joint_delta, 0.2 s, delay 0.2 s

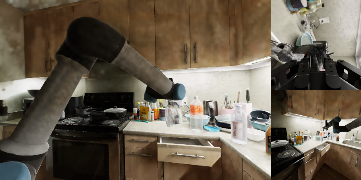R joints -211 -63 90 -185 -79 -86, 783 -258 360, 88 -30 -36, 29 -25 92, 24. Camera -70 -312 368, 93 38 0, 38 -93 -2

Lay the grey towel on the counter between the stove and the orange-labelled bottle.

R500500500500500500490
